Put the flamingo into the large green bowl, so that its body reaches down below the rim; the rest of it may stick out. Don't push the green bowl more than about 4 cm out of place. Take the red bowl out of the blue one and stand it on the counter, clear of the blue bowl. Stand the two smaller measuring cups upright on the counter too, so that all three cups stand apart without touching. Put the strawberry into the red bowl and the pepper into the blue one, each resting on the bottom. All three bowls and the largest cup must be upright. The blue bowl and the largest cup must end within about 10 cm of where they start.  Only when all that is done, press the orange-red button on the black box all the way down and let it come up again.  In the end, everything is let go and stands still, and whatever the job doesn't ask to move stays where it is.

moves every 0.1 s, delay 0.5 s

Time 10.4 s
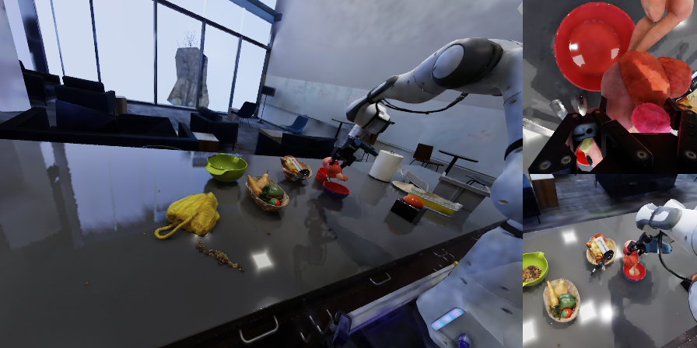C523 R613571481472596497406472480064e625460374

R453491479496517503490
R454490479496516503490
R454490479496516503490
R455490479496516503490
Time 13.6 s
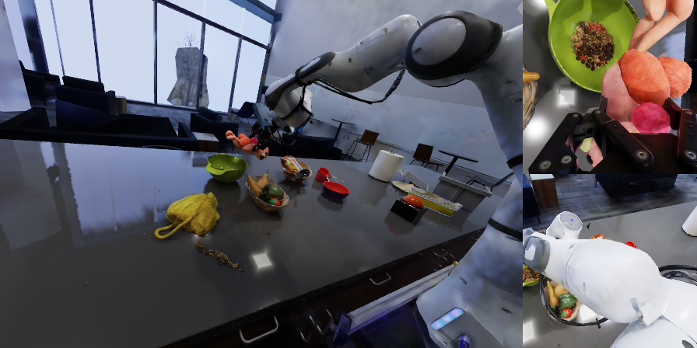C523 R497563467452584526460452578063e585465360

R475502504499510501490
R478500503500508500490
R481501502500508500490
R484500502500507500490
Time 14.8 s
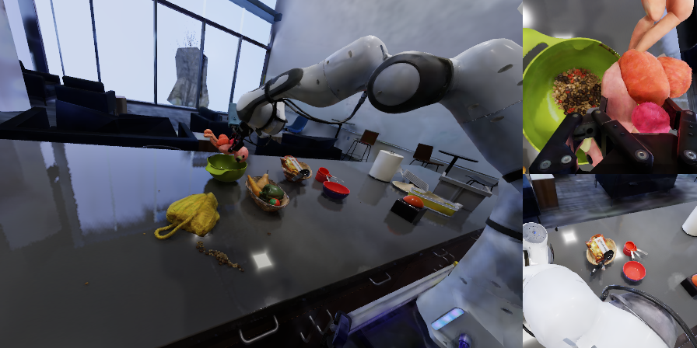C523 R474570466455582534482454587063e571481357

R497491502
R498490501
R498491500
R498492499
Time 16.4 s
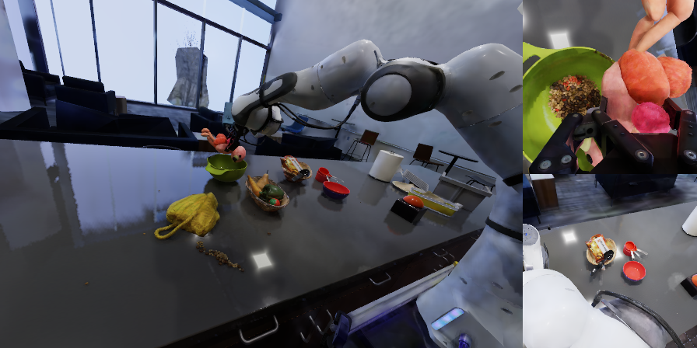C523 R471570466457582537487454588063e568484356

R499538477
R501531484502498501490
R502531492503498501490
R502527498503499501490
R502526501503499502490
R501523503503500502490
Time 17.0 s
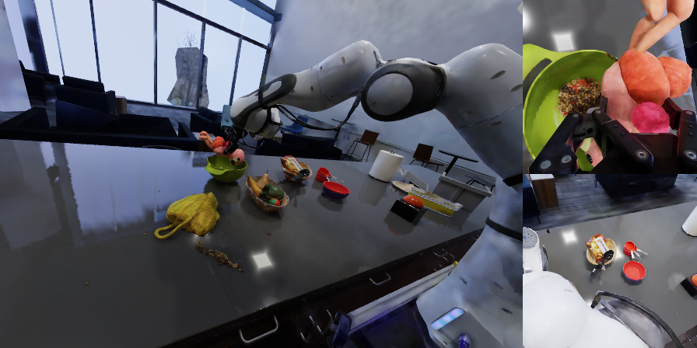C523 R470574462457583535486456588063e568485355

R500520504503500503490
R499516504503500503490
R497514504503499503490
R496511505503499503490
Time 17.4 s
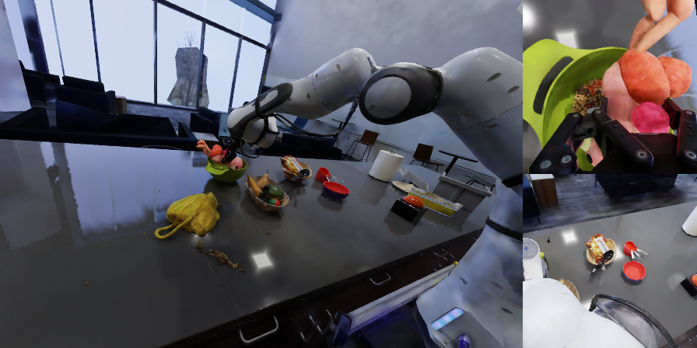C523 R470583458457584534484456589063e567487355

R496510505503499503490
R496511506504499503490
R496511505504499503490
R497510505504500503490
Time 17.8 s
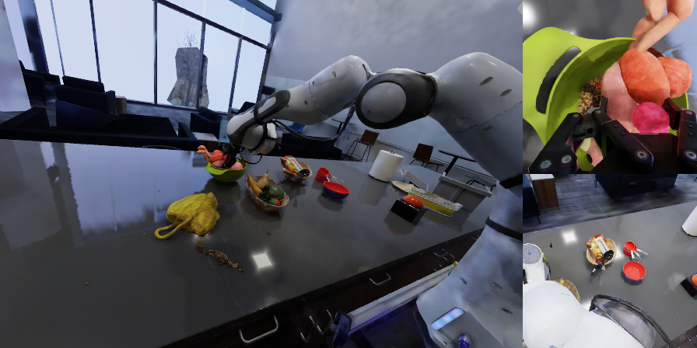C523 R471588458458584534485457589063e566489356

R497509505503500502490
R498508505503500502490
R499507505503500502490
R499507505503500502521
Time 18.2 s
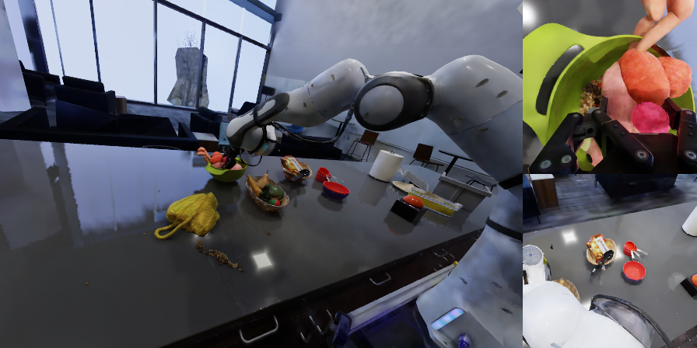C523 R471590458457584533484457589063e566491357

R499507505503500502521
R499506504502500502521
R499505502502499501515
R498501501501499501506
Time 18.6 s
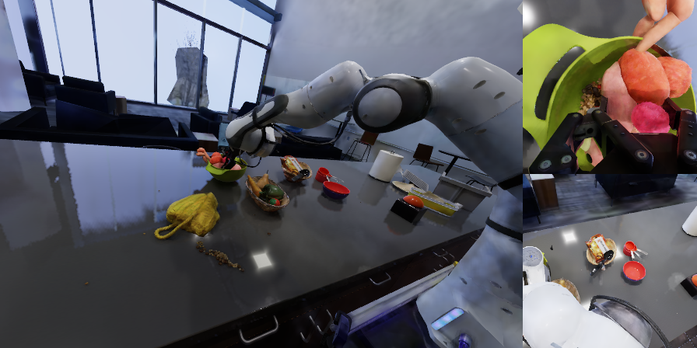C523 R470591458457584534484456588063e566492357

R498498500
R498497499
R499497499
R500498498
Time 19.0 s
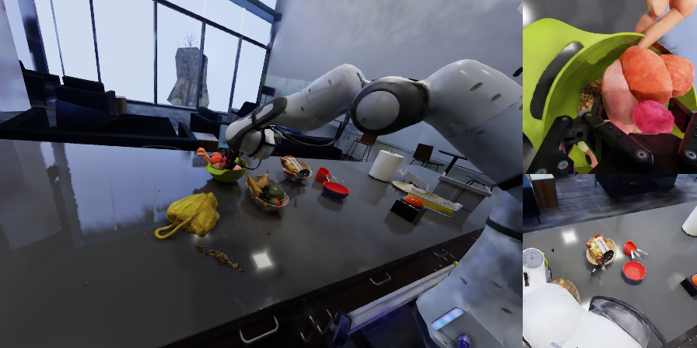C523 R471593459456583535485454588081e566493357

R501499498
hold
hold
hold
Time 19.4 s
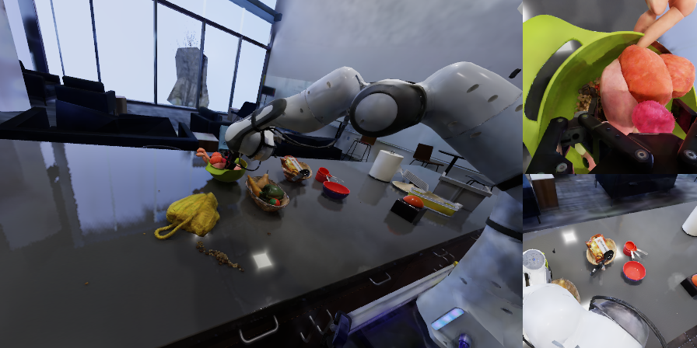C523 R470593460455582536485453587084e566494358

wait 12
R504489496
R508479493
R514463488500497499500
R518451484501495498500
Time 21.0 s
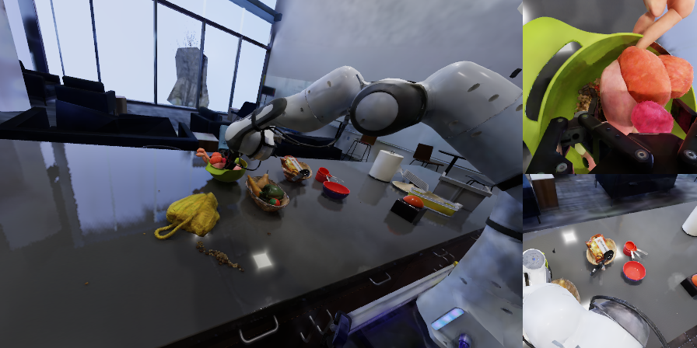C523 R470593460455582536485453587084e566494358

R524449482502488495500
R529452480502482492500
R537464481502478490500
R544473485502476488500
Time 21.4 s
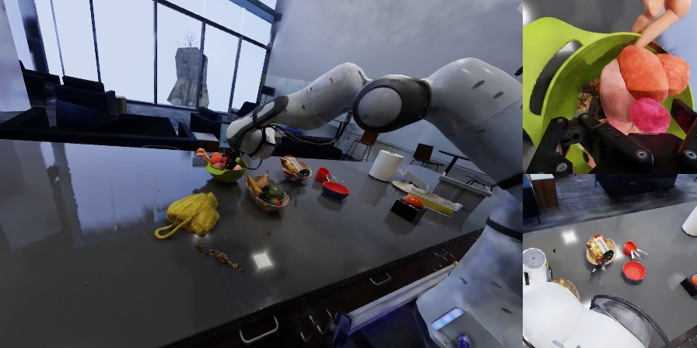C523 R471590459455582536484454587084e567490357

R551485490503476488500
R555494493503476488500
R555500495503477489500
R555502496502477489500
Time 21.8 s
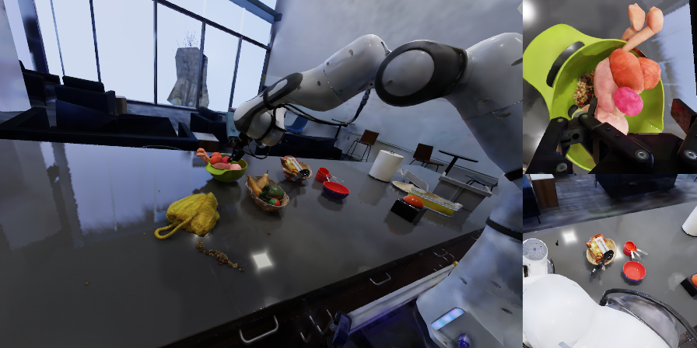C523 R476575456454582533473451583084e572477355

R554502497503477489500
R553501498503478489500
R553501499503478490460
R553501499503478490460
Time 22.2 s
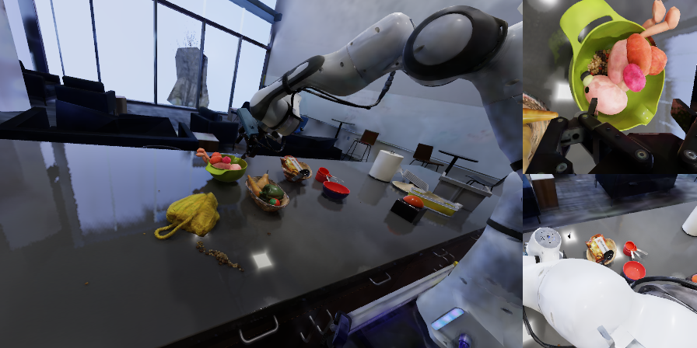C523 R488570453455586526449452572084e581465355

R553501500503478490460
R554501501503479490460
R554501501503479490469
R554501501503479490478
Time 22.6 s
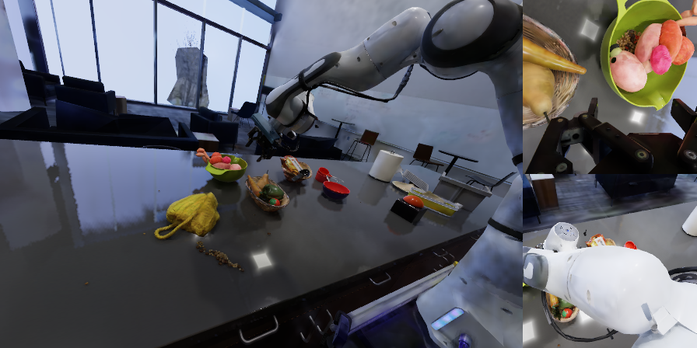C523 R503570453458589519430456556082e589459357

R554501501503479490488
R554501502503479490500
R554501502503479489500
R554501503503479489500
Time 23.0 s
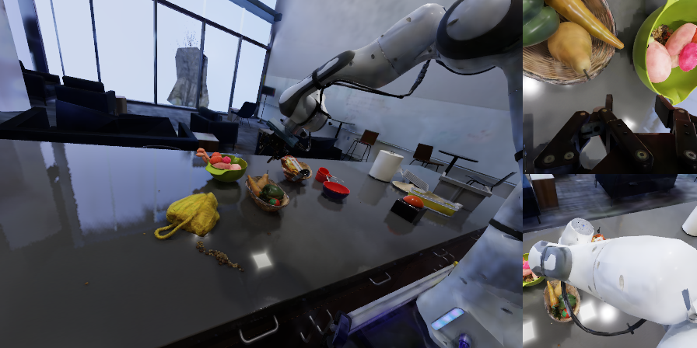C523 R518571452463592513416460537047e596455357

R554501503503479489500
R555501504503479490500
R556501505503479490500
R557500505503479489500
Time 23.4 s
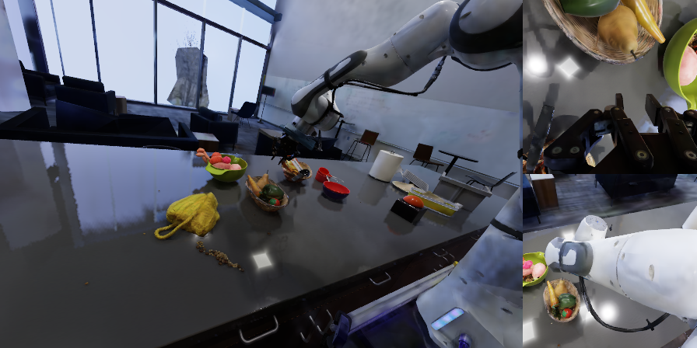C523 R532571452468594509407467516030e602451357

R557500506504479489500
R556500505504479489500
R556500505504479489500
R557499505504480489500
